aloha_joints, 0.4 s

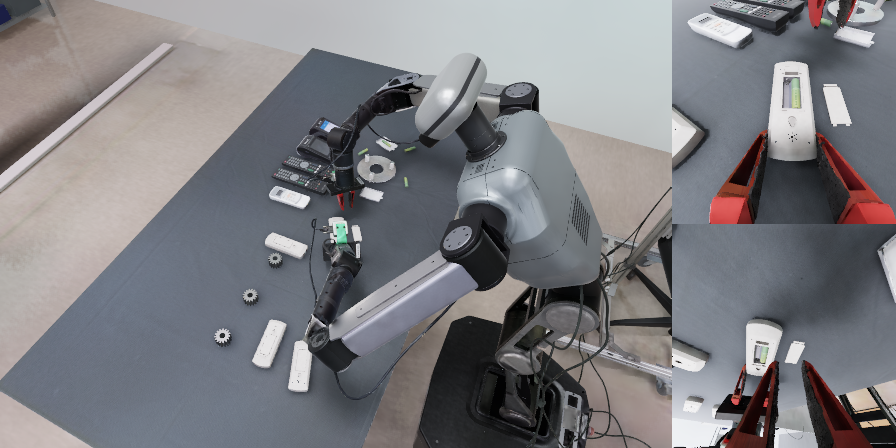R joints 24 154 -78 -6 -77 122, 391 -87 76, -17 19 -97, -72 -70 -1, 21. L joints 2 144 -63 73 40 -38, 369 23 13, 38 -67 -64, -87 -49 -1, 49. Camera 25 835 1167, 26 -59 -76, -91 -40 0
[0.028, 2.520, -1.096, 1.272, 0.692, -0.663, 0.49, 0.413, 2.684, -1.362, -0.105, -1.349, 2.130, 0.21]

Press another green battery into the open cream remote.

[0.028, 2.513, -1.097, 1.270, 0.695, -0.662, 0.05, 0.427, 2.521, -1.442, -0.080, -1.447, 1.477, 0.22]
